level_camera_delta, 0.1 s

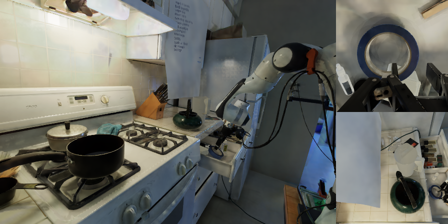R 368 439 1022, -27 94 19, -55 0 -83, 46. Camera 544, 2 22 98, 100 -8 0

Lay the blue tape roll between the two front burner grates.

R498508496500500500499
